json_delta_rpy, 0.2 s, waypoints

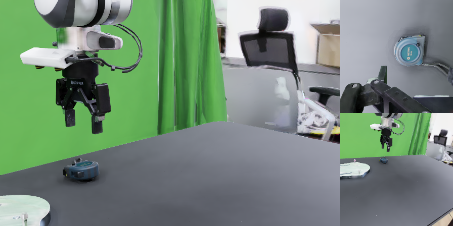R 745 59 108, -1 0 -100, 99 13 -1, 83. Camera -76 522 345, 74 -64 -21, -65 -76 0

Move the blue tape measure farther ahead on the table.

{"arm": {"position": {"x": 3.3, "y": 0.5, "z": -1.7}, "rotation": {"roll": 0.0, "pitch": -0.3, "yaw": 0.0}, "grip": 1.00}}
